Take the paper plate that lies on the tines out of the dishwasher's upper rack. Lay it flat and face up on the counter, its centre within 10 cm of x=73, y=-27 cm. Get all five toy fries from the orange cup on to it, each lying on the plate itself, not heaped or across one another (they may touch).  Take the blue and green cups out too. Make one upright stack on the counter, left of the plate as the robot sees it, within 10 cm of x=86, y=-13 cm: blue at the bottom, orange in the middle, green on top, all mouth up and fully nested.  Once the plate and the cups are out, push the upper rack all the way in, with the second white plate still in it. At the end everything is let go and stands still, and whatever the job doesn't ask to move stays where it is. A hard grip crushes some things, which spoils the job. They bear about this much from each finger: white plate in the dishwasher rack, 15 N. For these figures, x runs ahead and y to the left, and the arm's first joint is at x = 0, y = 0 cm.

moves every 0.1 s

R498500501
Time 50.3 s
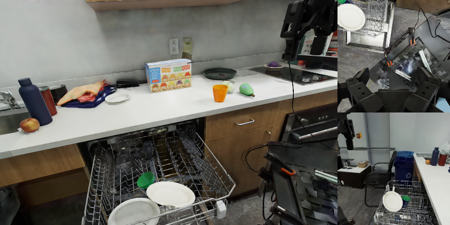C527 R570518343502600498590499544085

R492500505500499498500
R482499511499498497500
R471500517499496494500
R461504521498495493500
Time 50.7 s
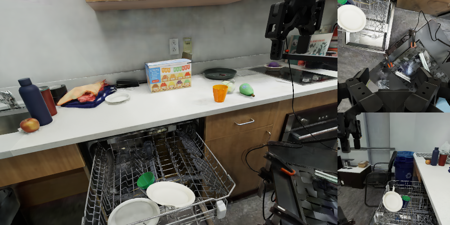C527 R563518348506600497588496547085

R451509523499494491500
R441516523498493490500
R431524522499492488500
R423535519499491487500
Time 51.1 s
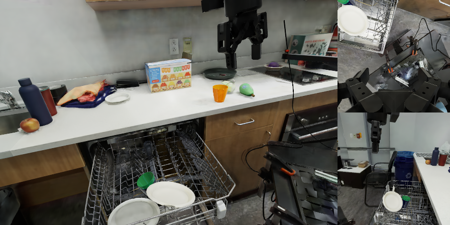C527 R541524356518598497583486555085

R416546514501490487500
R413557507501489487500
R412568499502489486500
R414578491502489486500
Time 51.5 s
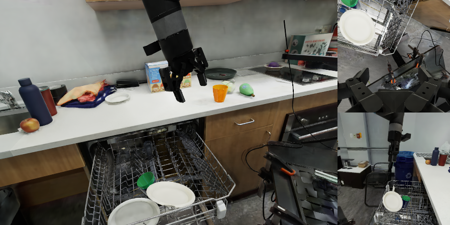C527 R509544358534594502572473565085

R419586482503489487500
R427592474503489487500
R437594469503489488500
R446592466504490489500
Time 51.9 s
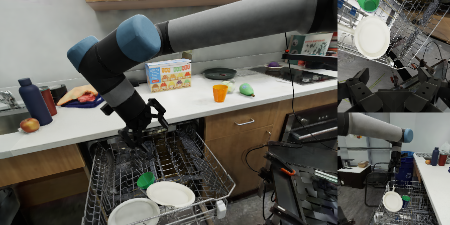C527 R483576349546588511557461572085

R457587465504491491500
R467578466504492492500
R477566471503493493500
R485550478502495495500
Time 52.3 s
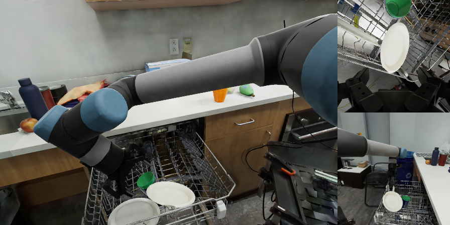C527 R471602337552583519547453575085

R493532486501497496500
R498515493
R500506498
R501502500
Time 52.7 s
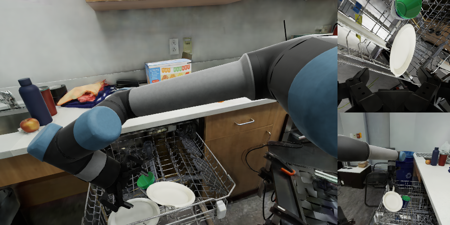C527 R470608335554582520545452576085

R502502500
R502502500
R502502500
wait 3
R503507500501500499460
R504512500501500499460
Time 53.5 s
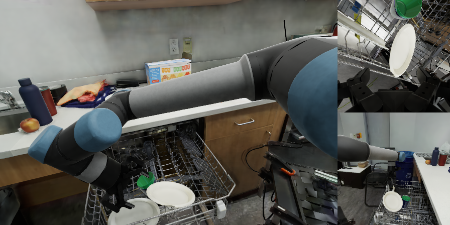C527 R470609335554581521544451575075

R505516500501500498460
R506516501500500498460
R507516502500500498466
R508515502500500499479
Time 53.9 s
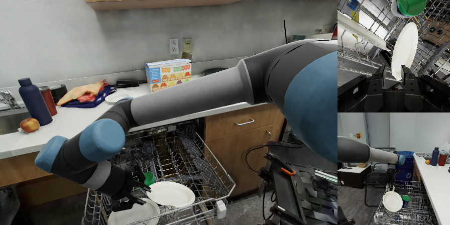C527 R473615335556580521543450575024

R508514503500500500493
R509514504
R508511505
R508510506
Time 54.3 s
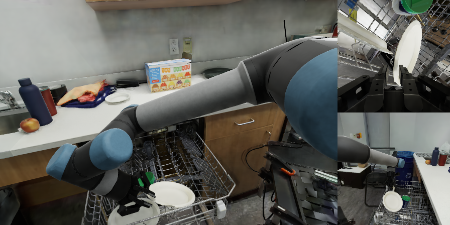C527 R476621336557580521542450575020

R508509506
R508508506
R507507505
R506506505
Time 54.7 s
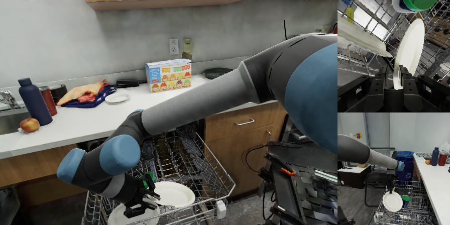C527 R480625337557579521542450575020

R504504504
R502501504
R501499503
R500498503
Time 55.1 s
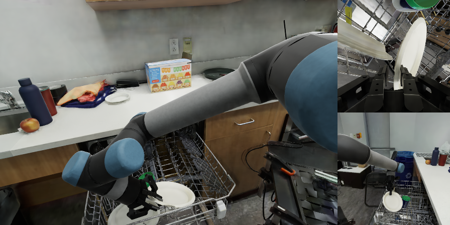C527 R481628338557579521542450575020

R500496503
R499495503
R499495502500500501491
R498496502500500501491
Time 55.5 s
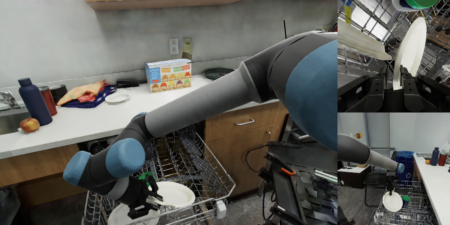C527 R481628338557580521542450575015

R498496502500500501491
R499497501
R500495502
R501493504
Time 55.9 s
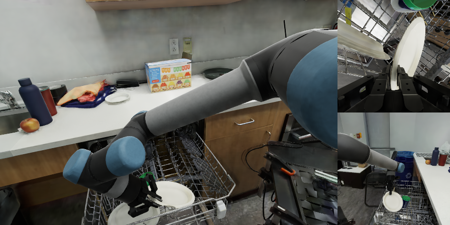C527 R481626338556580521543450575010

R501489505
R502487505
R502477503502497500500
R501468502503494500500
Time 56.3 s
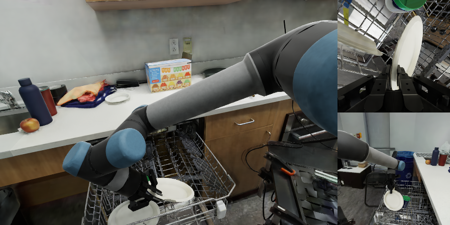C527 R481620340556580523542449576010

R501461502505491501500
R501460503504491501500
R504459509505490501500
R505458515505489500500
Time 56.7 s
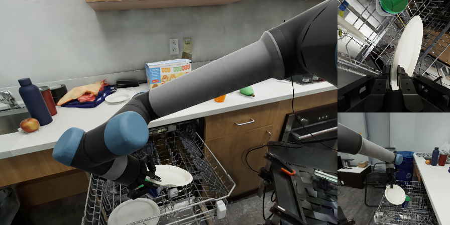C527 R482606342551579534533445577010

R509459524506488501500
R510460530506488501500
R512461534506487501500
R511461535506487501500
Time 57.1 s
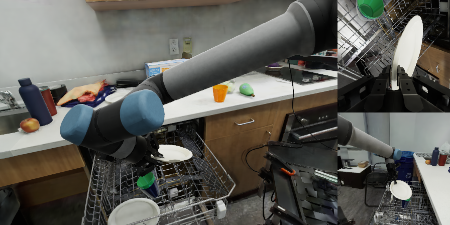C527 R486592353544576547522440577010

R512461535506487501500
R512461535506488501500
R512461536506488501500
R512461536506488501500
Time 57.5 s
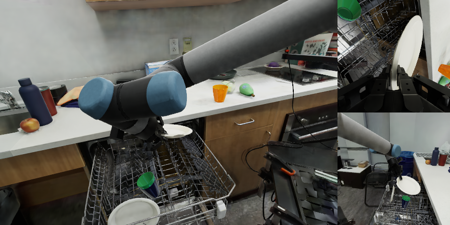C527 R490578366535573559511435575010

R512462536506487501500
R512462535506487501500
R508476522504492501500
R503489510502497500500
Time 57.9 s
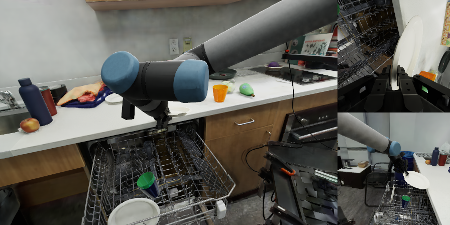C527 R493566376525570567503430571010

hold
hold
R500502499
R500502499
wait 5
R500502503
R500504510499498501500
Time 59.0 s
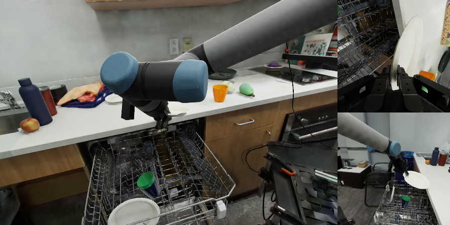C527 R493566377526569567502430571010

R501509520499497501500
R503513531498495501500
R505515539498495502500
R508516546498493502500
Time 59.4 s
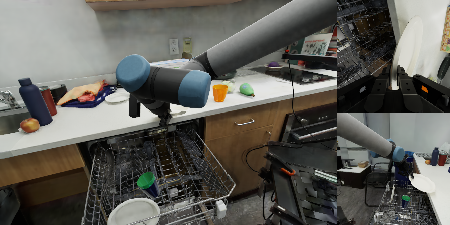C527 R494570388520571568499431572010

R511517550500492502500
R514516554501491502500
R518514554502491502500
R521512553503491501500
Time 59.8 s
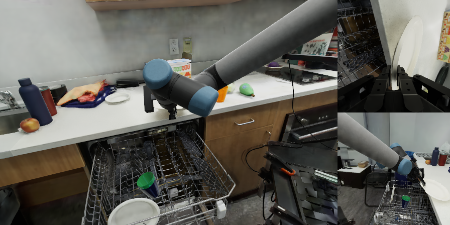C527 R499575407511569571493429570010

R524509549504491500500
R525507545505491499500
R525504538505492499500
R522503531505494499500
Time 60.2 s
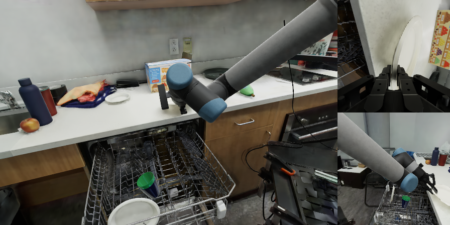C527 R508577423505564577485425564010

R517502523504496499500
R511502514502497499500
R505502506
R501502502
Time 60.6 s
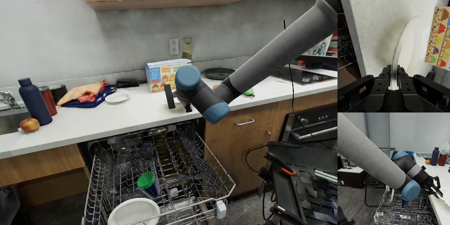C527 R512577428503562578482423561010

hold
hold
hold
hold
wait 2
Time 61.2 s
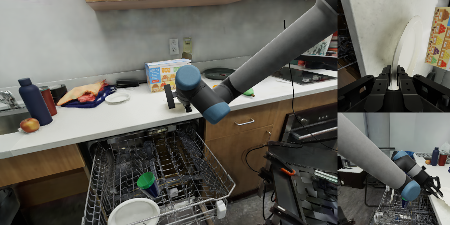C527 R512577428503562578482423562010

hold
R500505500
R500511500
R500512500
R500510500
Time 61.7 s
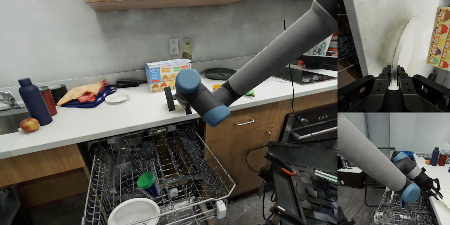C527 R512580428502562578483423561010

R501507499
R501507499
R501506499
R500504500
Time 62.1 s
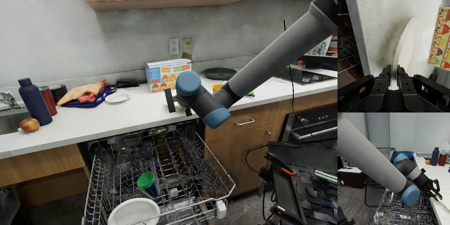C527 R512582428502562578483423561010

R500503500
R500502500500500500510
R500502499500500500510
R500501499500500500509
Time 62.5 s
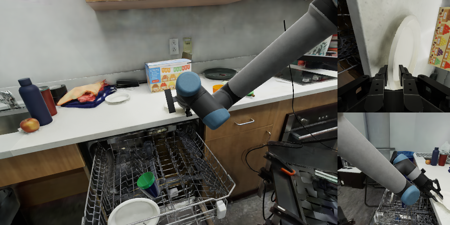C527 R512582428502562578483423561020

hold
R500498497
R500496494
R500492490
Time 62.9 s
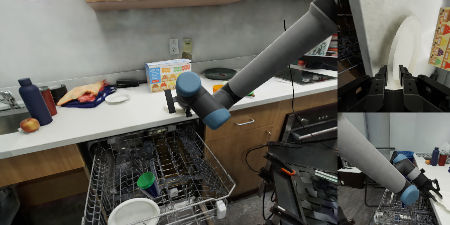C527 R512582427502562578482423562020

R500489488
R500482483
R500477479500501501500
R504465483497506503500
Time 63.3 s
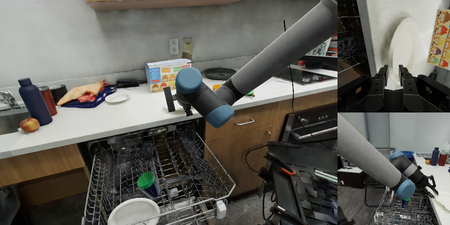C527 R512577421503563577483424563020

R507457490494510506500
R511451500491514508506
R511451504491514509506
R507467505494510506505
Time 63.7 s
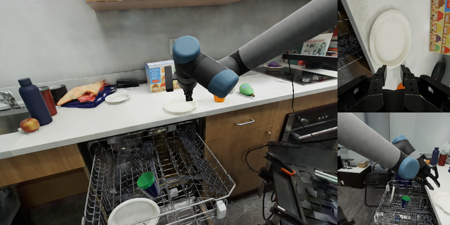C527 R515563420509572569500431572026

R503482502498504503500
R500495501
R500495500
R500496500
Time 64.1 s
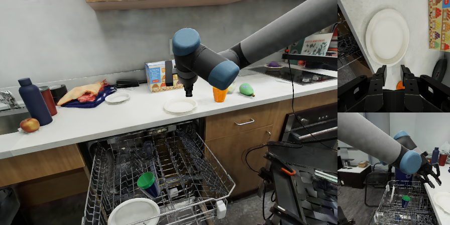C527 R515561420509572568502431573026

R500496500
R500497500
R500498500
hold
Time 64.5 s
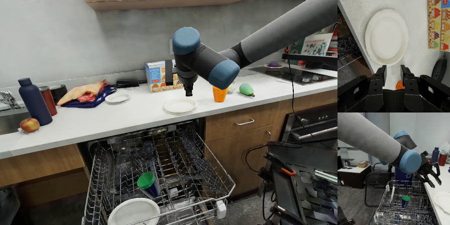C527 R515560420509572568502431573026

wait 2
R502501505499502501500
R510505517494506504500
R522510534488513508500
R537514548481519512500
R550514556477526515500
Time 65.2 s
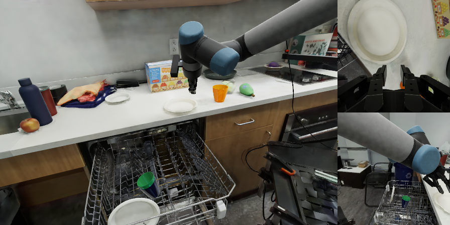C527 R524563433511583554522445581026

R561512557474532517500
R569506554473537519500
R573500547473539521500
R573494539473540521500
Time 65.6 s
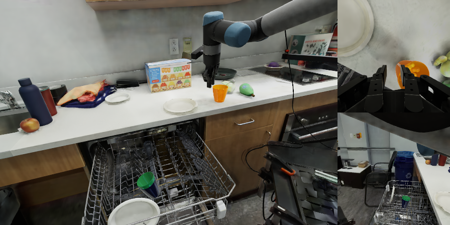C527 R548563451505598519567482572026

R567489531476538520500
R558485524479534517500
R545486517484527513500
R528490511489518508500
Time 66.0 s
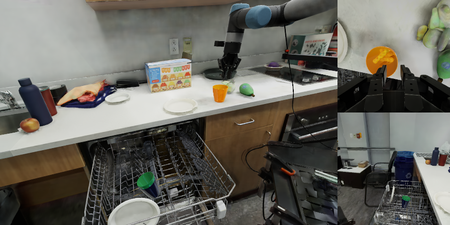C527 R568558460488599496590513541026

R512497505495508503500
R503502501498502501500
R500503500
R500503500
R500503500
R500504500
